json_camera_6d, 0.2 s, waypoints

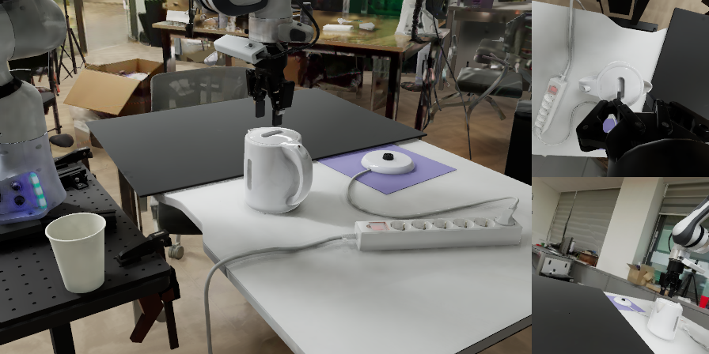R 5 -130 1177, -2 90 43, -59 -36 72, 59. Camera 525, 0 -91 -41
{"arm": {"position": [0.005, -0.130, 1.177], "rotation": [-0.804, 0.243, -0.543, -0.595, -0.358, 0.720], "gripper": 0.059}}

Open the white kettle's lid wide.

{"arm": {"position": [0.000, -0.124, 1.181], "rotation": [-0.803, 0.239, -0.547, -0.595, -0.379, 0.708], "gripper": 0.059}}
